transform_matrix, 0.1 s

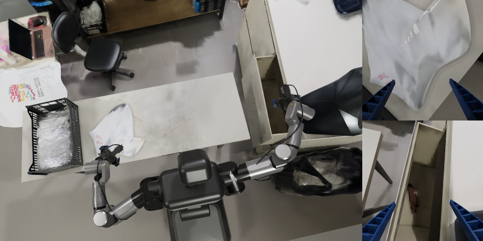R 409 -679 218, 56 -14 -82, 9 -97 22, 100. L 292 478 101, 43 -6 -90, -80 -50 -35, 101. Camera 11 -3 1570, 27 -1 -96, -18 -98 -4
right matrix: 0.822 0.090 0.563 0.409 0.200 -0.970 -0.137 -0.679 0.534 0.225 -0.815 0.218; gripper: 0.100
left matrix: 0.424 -0.796 0.433 0.292 -0.866 -0.495 -0.062 0.478 0.264 -0.349 -0.899 0.101; gripper: 0.101

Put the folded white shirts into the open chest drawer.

right gripper: 0.101
left matrix: 0.343 -0.894 0.287 0.265 -0.931 -0.364 -0.022 0.496 0.124 -0.260 -0.958 0.100
